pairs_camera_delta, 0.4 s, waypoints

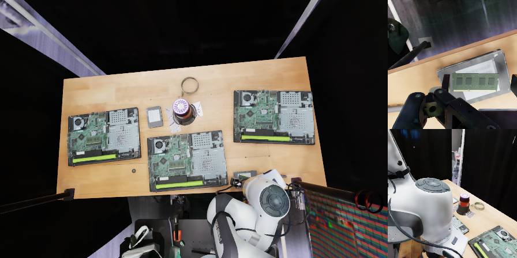R 216 227 777, 8 17 98, -96 -24 12, 79. Camera 861, -8 -17 -98

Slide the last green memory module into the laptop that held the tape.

position x=+4 y=-2 z=+23 rotation rx=+0.4 ry=+0.0 rz=+0.2
